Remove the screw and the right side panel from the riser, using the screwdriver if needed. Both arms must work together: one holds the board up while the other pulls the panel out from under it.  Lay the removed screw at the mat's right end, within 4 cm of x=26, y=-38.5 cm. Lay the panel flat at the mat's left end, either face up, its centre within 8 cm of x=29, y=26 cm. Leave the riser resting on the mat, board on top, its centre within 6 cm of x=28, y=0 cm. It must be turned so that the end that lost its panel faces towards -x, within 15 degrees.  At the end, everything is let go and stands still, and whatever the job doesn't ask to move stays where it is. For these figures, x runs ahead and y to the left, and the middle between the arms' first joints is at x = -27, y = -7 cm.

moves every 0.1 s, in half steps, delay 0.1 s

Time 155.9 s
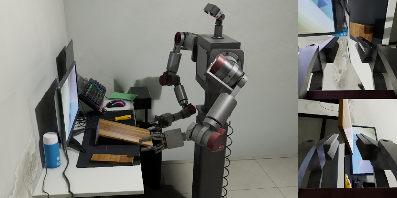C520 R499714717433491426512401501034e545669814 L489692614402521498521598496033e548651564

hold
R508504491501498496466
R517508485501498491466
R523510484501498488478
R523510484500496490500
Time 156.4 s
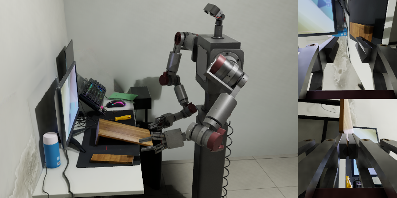C520 R503715714434495425507400501000e545669815 L489692614402521498521598496033e548651564

R523510484501496491500
R520510485501498491500
R513506480500498493500
R505504475
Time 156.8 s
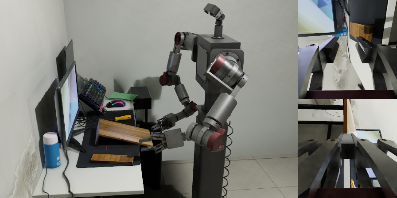C520 R506717711435499424502400500000e546669814 L489692614402521498521598496033e548651564

R503500471
R504500469
R504500469499500497500
R505500472
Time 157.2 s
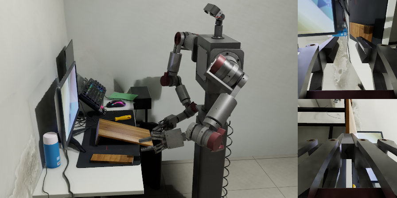C520 R507718706435500424501400500000e547669810 L489692614402521498521598496033e548651564

R496500473
R493498471
R491496470
R493496471
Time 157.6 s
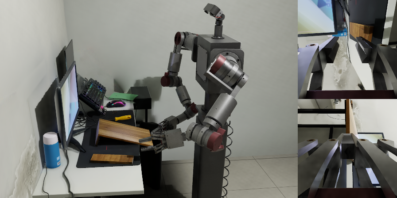C520 R506718701435500424501400500000e547669806 L489692614402521498521598496033e548651564

R496496481
R488494489
R476492496
R473492496
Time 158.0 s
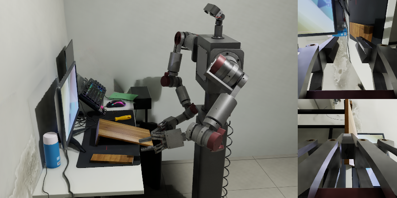C520 R504717698435500424500400500000e546669804 L489692614402521498521598496033e548651564

R475494498
R478492497
R478492500
R481494499
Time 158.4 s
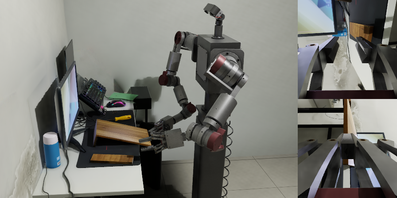C520 R499715697436500423500400500000e543668805 L489692614402521498521598496033e548651564

R482496498
R484496499
R486496500
R486496500
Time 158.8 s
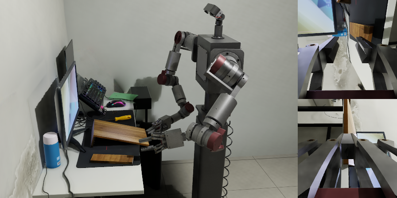C520 R496714697436500424500400500000e541667805 L489692614402521498521598496033e548651564

R487496498
R488496499
R493498500
R493498500
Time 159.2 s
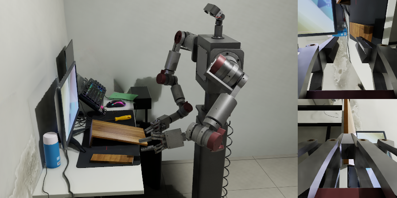C520 R494714697436500424500400500000e539667805 L489692614402521498521598496033e548651564

R491498499
R491498499
R493498500
R493498500
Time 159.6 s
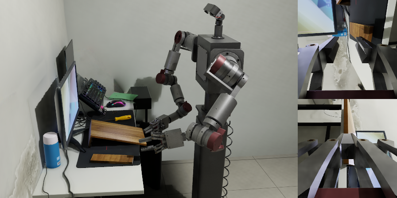C520 R493713696436500424500400500000e538666806 L489692614402521498521598496033e548651564

R493498500
R494498501
R496500499
R496500499
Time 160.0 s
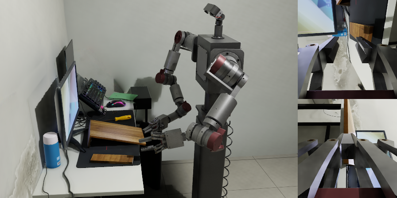C520 R492713696436500424501400500000e538666806 L489692614402521498521598496033e548651564

R496498499
R494498498
R493498500
R494498501
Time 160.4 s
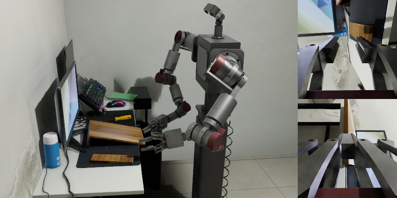C520 R491713696436500424501400500000e537666806 L489692614402521498521598496033e548651564

R494498501
R496500499
hold
hold
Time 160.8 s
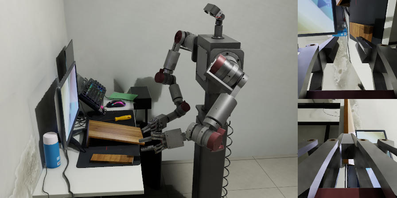C520 R490713696436500424501400500000e537666806 L489692614402521498521598496033e548651564

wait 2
R508498506
R520496513
R525496517
R525496517
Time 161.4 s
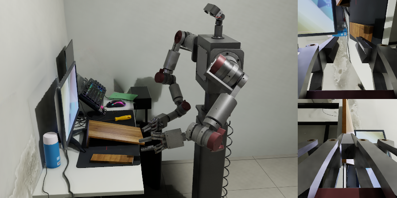C520 R493711698435499424501400500000e537666808 L489692614402521498521598496033e548651564

R518498512
R510496517500500500540
R509490523500500500540
R508488527500500500537
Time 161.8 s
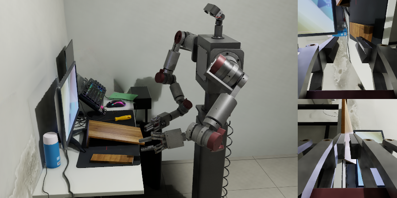C520 R496709702435499424501400501034e536666812 L489692614402521498521598496033e548651564

R508490527501500498517
R507492522501500498505
R500490522
R498488525
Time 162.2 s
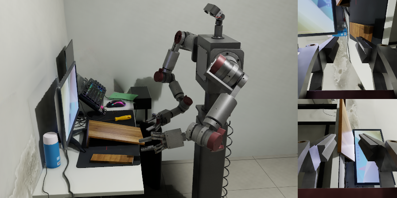C520 R497707706435500424500400500044e535665817 L489692614402521498521598496033e548651564

R496488527
R496488527
R496488524
R495490521
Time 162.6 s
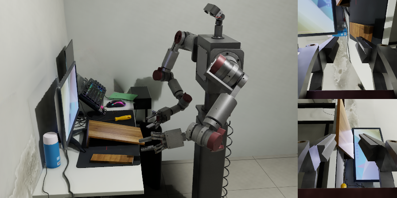C520 R497705711435500424500400500044e533664822 L489692614402521498521598496033e548651564

R498490518
R499492516
R497492515
R497492515
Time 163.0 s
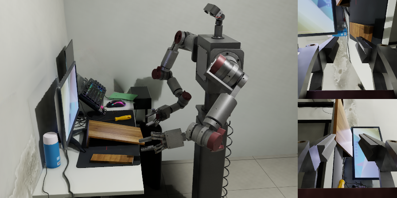C520 R496703714435500424500400500044e531663826 L489692614402521498521598496033e548651564

R498494513
R497494512
R498494511
R499494509
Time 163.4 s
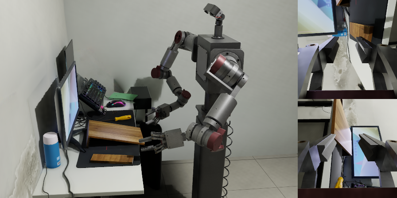C520 R496702717435500424500400500044e530661828 L489692614402521498521598496033e548651564

R499496509
R497496508
R498496506
R500496507
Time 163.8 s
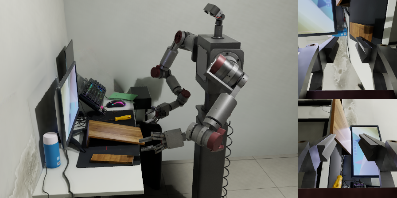C520 R495701718435500424500400500044e529661829 L489692614402521498521598496033e548651564

R500498507
R499498504
R499496504
R499496504
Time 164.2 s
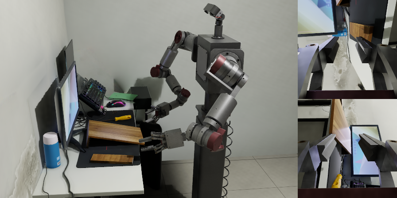C520 R495701719435500424500400500044e529660830 L489692614402521498521598496033e548651564

R499498504
R499498504
R499498504
R499498504
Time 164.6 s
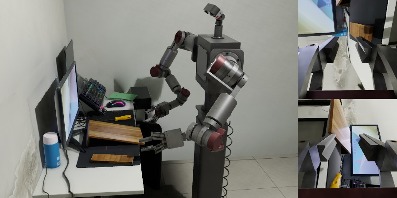C520 R495700720435500424500400500044e529660831 L489692614402521498521598496033e548651564

R499496504
R499496504
R499498504
hold
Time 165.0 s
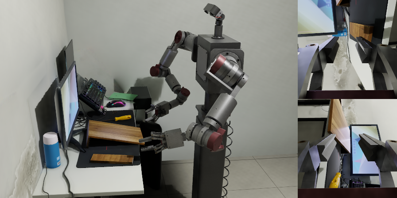C520 R495700721435500424500400500044e528659832 L489692614402521498521598496033e548651564

hold
hold
hold
hold
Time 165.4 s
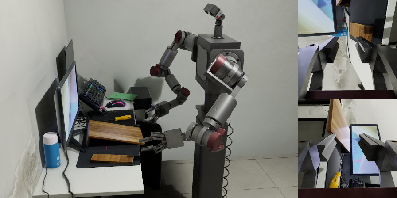C520 R495700721435500424500400500044e528659832 L489692614402521498521598496033e548651564

hold
hold
hold
hold
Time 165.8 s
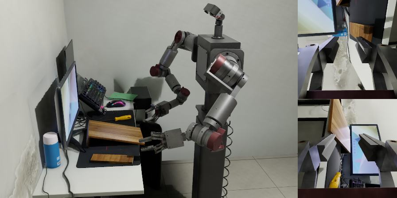C520 R495700721435500424500400500044e528659832 L489692614402521498521598496033e548651564

hold
hold
hold
hold
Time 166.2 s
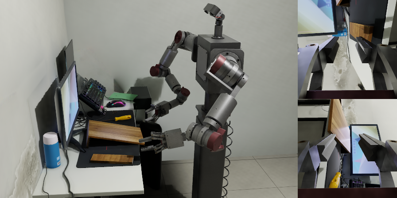C520 R495700721435500424500400500044e528659832 L489692614402521498521598496033e548651564

done
